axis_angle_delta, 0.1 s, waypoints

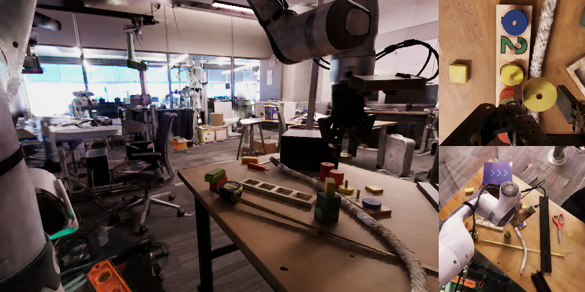R 634 -105 124, 3 0 -100, -88 48 -3, 36. Camera 69 -308 265, 62 75 -22, 77 -64 -3

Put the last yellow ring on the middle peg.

position: 3.1 -0.1 -2.8; rotation: -0.03 0.74 -0.68 2.0; gripper: 2.5
